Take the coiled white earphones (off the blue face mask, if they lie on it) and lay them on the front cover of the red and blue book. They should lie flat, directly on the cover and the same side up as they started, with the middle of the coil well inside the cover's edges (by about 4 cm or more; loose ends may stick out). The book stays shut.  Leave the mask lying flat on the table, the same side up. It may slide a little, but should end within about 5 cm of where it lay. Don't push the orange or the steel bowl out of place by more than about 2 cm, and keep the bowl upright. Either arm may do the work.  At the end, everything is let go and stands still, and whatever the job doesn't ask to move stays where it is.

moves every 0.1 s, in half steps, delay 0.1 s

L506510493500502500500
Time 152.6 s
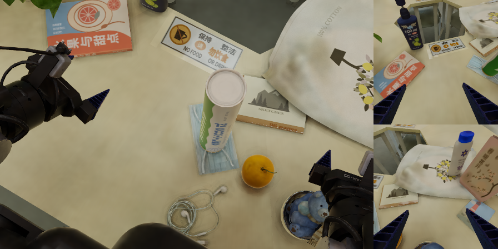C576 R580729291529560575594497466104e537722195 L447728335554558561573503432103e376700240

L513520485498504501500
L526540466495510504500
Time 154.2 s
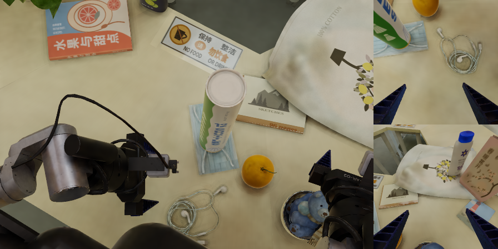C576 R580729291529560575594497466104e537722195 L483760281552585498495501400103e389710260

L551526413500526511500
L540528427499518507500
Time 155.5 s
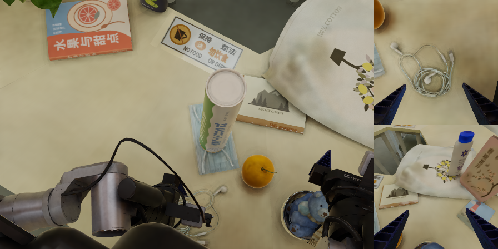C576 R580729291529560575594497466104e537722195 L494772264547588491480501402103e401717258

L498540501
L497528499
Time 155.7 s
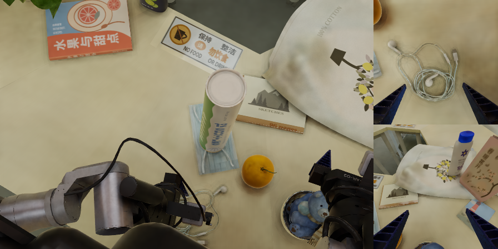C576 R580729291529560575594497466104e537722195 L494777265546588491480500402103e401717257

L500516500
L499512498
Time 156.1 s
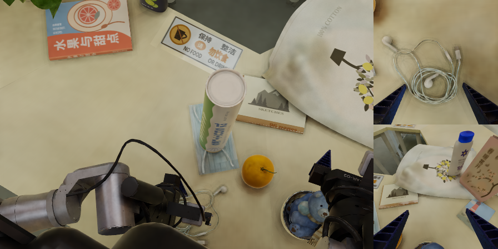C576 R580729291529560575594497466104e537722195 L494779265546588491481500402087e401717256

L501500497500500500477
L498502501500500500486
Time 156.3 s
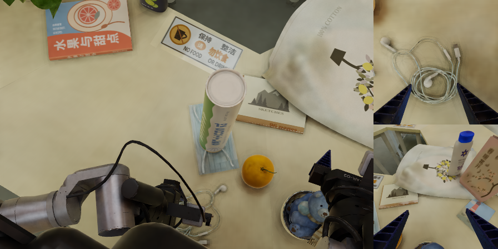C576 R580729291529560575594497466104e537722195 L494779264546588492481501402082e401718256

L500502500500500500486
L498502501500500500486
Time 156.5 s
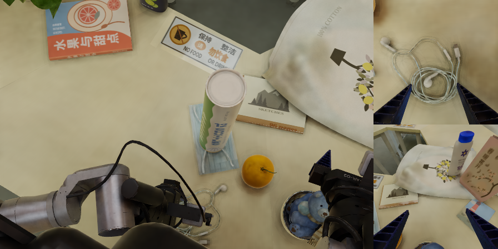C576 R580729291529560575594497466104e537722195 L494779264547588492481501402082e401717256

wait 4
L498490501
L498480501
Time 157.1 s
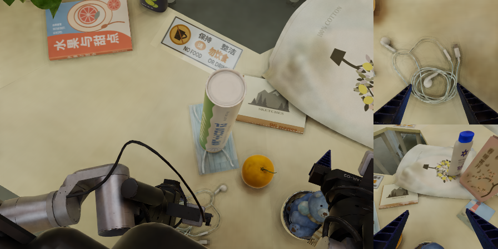C576 R580729291529560575594497466104e537722195 L494779264546588491481500402082e400717256

L491460509
L484444518
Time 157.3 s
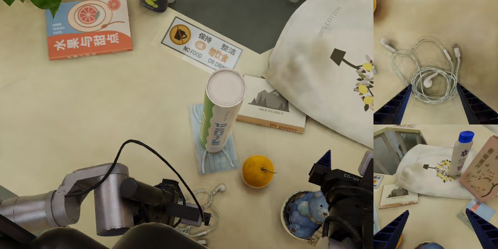C576 R580729291529560575594497466104e537722195 L492776265546588491481500402082e399717257

L461446544
L443452563
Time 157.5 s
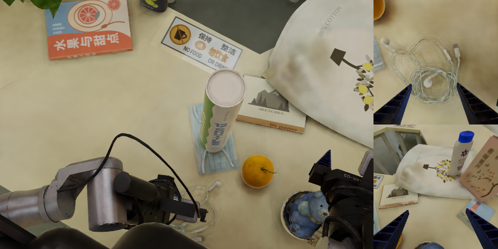C576 R580729291529560575594497466104e537722195 L489770268546588490481499402082e396714260

L431464586503494501490
L433472596502488499490
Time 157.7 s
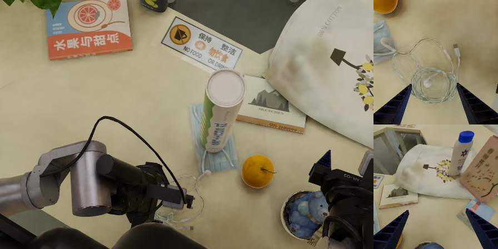C576 R580729291529560575594497466104e537722195 L481766276546588491482499402082e390709263

L437482603502480499490
L438490605503474501490
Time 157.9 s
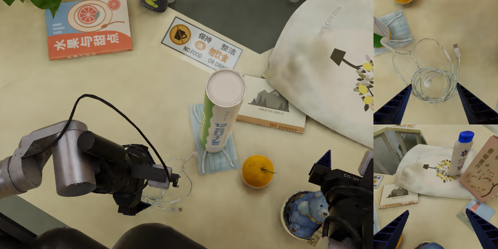C576 R580729291529560575594497466104e537722195 L474765287547588494489500401082e385705265

L446492605502470499490
L453494605500468500490
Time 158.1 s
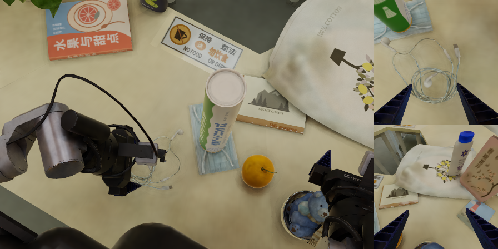C576 R580729291529560575594497466104e537722195 L469764297547588500499500400082e382702266

L457496605500466500490
L462496605502464499490
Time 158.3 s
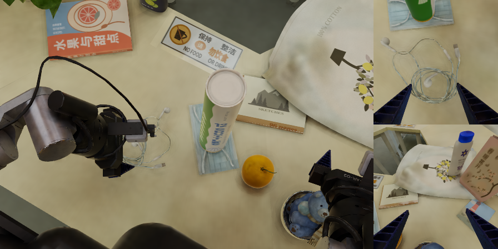C576 R580729291529560575594497466104e537722195 L464763308546588505511500401082e381701267

L464498604502464499490
L468498604500464500490
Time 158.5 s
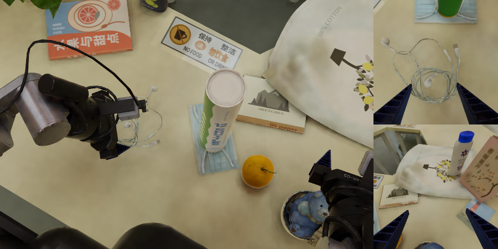C576 R580729291529560575594497466104e537722195 L459764319545588512524500403082e382700269

L471500605500462500490
L474500604502462499490
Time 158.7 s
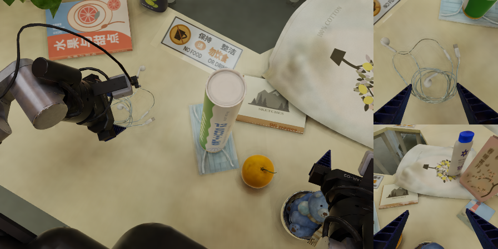C576 R580729291529560575594497466104e537722195 L456764330543589518538500407082e383701271

L475502606501464497490
L478502607501466497490
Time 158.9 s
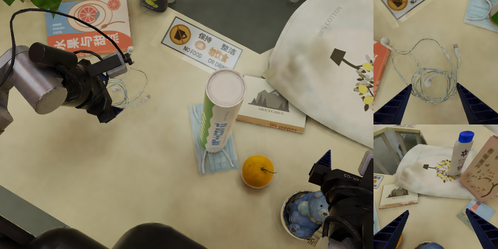C576 R580729291529560575594497466104e537722195 L453764341540588524550500413082e386701275

L477504609500466500490
L479506610499468498490
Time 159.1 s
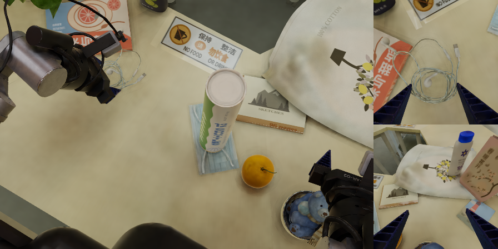C576 R580729291529560575594497466104e537722195 L449765355536588530563501422082e391701281

L480510612499472498490
L480514612500474500490
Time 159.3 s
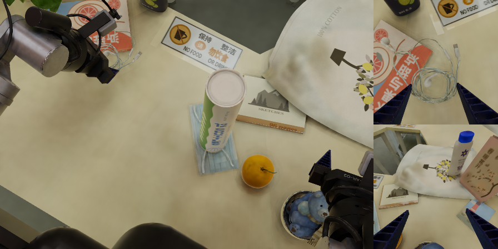C576 R580729291529560575594497466104e537722195 L447766364534588532569500427082e395700285

L485520599500482500490
L489528582499490498490
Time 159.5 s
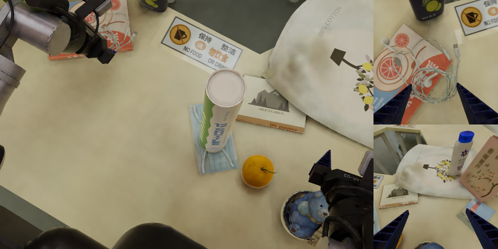C576 R580729291529560575594497466104e537722195 L444767375531588535573501432082e401699291

L494534549
L499534522
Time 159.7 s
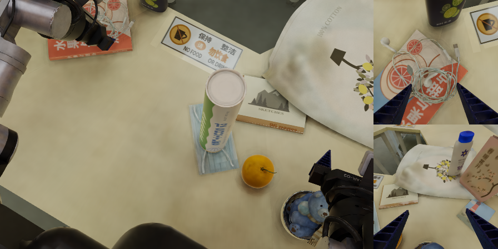C576 R580729291529560575594497466104e537722195 L443771381531588536575501434082e406697295

L503528507
L505518502
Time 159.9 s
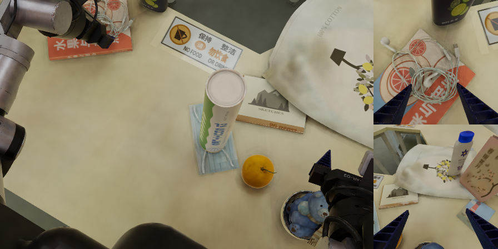C576 R580729291529560575594497466104e537722195 L442774382531588535575500434082e408697297

L506508499
L508502499
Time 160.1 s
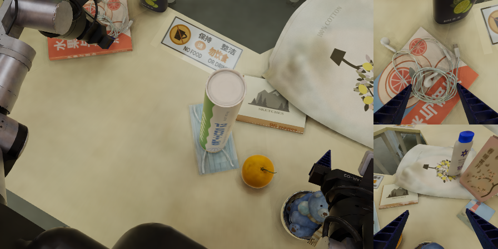C576 R580729291529560575594497466104e537722195 L442775382531588535575500434082e409697297

L508502499
L508502499
L508502499
L508502499
L505502498
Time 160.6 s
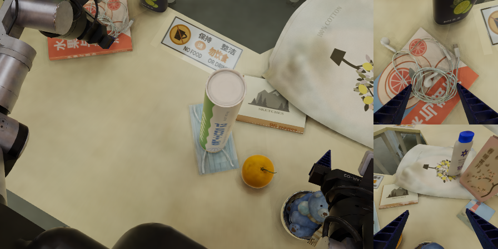C576 R580729291529560575594497466104e537722195 L443775383531588535575500434082e409697297

L504502498
hold
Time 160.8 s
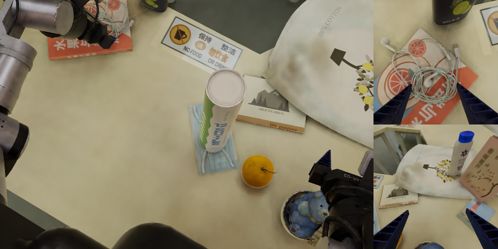C576 R580729291529560575594497466104e537722195 L443775382531588535575500434082e409697297

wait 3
L502500499500500500516
L502500499500500500516
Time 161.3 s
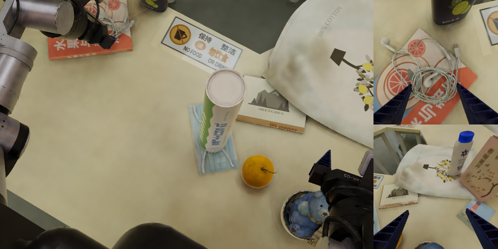C576 R580729291529560575594497466104e537722195 L444775382531588535575500434085e409697297

L498498501500500500511
L495496504
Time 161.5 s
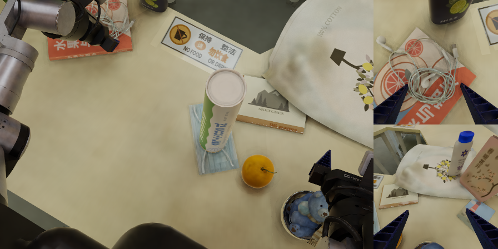C576 R580729291529560575594497466104e537722195 L444775382531588535575500434096e409697297

L495496504
L497496503
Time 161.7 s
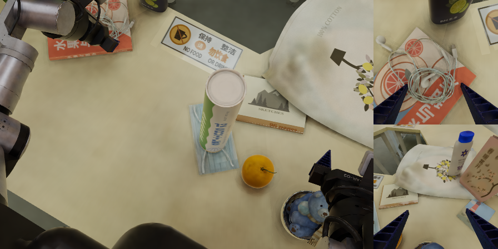C576 R580729291529560575594497466104e537722195 L444775382531588535575500434096e409697297

hold
L500488500
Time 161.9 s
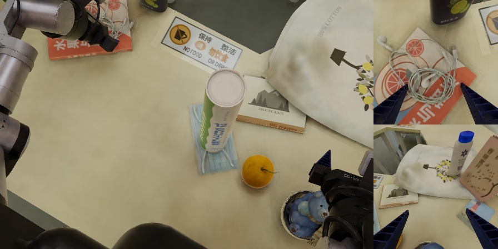C576 R580729291529560575594497466104e537722195 L444775382531588535575500434096e409697297

L500478500
L510460493
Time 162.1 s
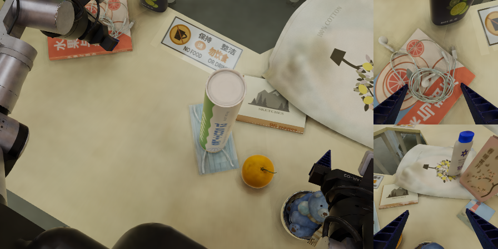C576 R580729291529560575594497466104e537722195 L444773382531588535575500434096e408697297

L521446484
L534444478
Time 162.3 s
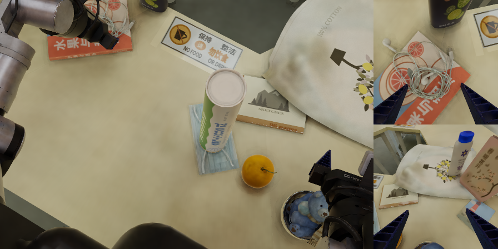C576 R580729291529560575594497466104e537722195 L446767380531589535575499434096e406697296

L540452473
L534468478
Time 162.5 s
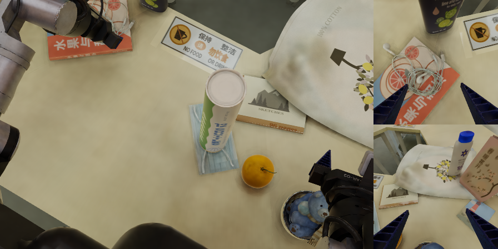C576 R580729291529560575594497466104e537722195 L450762378531588535575499434096e405697295

L524482485
L509494491
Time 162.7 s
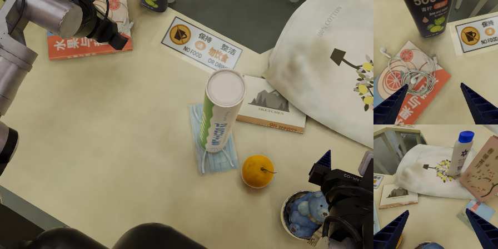C576 R580729291529560575594497466104e537722195 L452760376531588535575500434096e404697295

L504500494
L501502497
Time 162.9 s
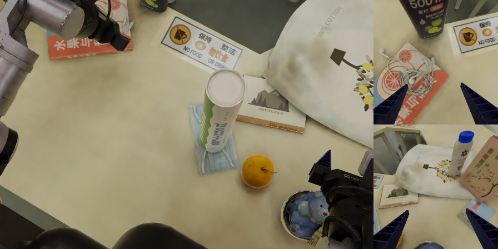C576 R580729291529560575594497466104e537722195 L452760376531588535575500434096e404697295

hold
hold
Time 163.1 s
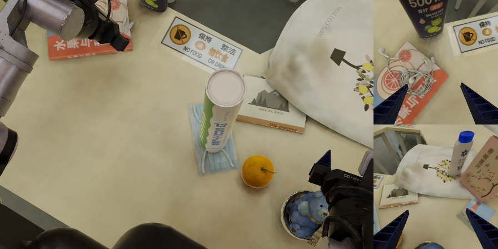C576 R580729291529560575594497466104e537722195 L453759376531588535575500434096e404698294

hold
hold
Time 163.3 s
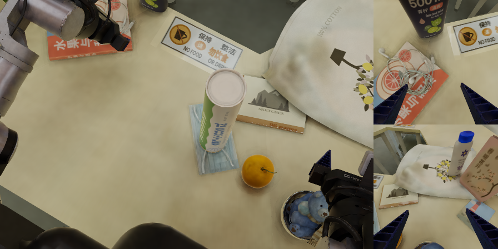C576 R580729291529560575594497466104e537722195 L452760376531588535575500434096e404698294

hold
hold
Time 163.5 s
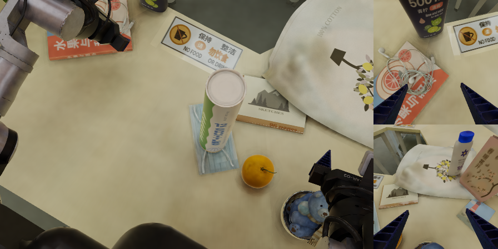C576 R580729291529560575594497466104e537722195 L452760376531588535575500434096e404698294

hold
hold
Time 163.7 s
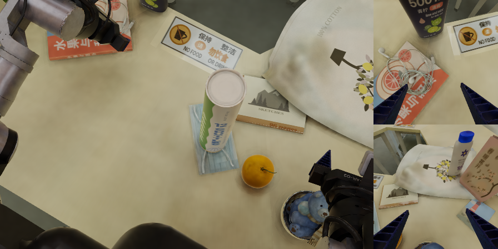C576 R580729291529560575594497466104e537722195 L452760376531588535575500434096e404698294

hold
hold
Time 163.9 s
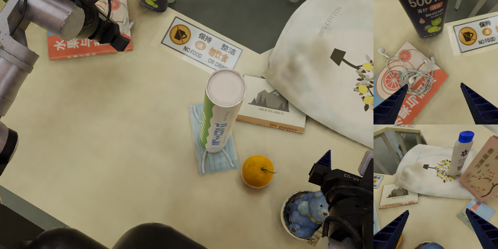C576 R580729291529560575594497466104e537722195 L453760376531588535575500434096e404698294

hold
hold
